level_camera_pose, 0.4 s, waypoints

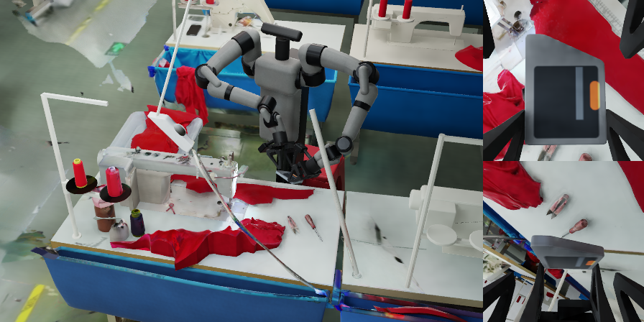R 177 1415 1944, 19 76 -62, 64 38 66, 89. L 214 1447 1899, -62 76 19, 65 36 67, 68. Camera 1600, 0 58 81, 100 0 0
R544854736519576438564538566089 L554862725438576519565536567068

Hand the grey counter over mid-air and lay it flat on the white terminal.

R547860731520576438564537567090 L554862725438576519565536567027
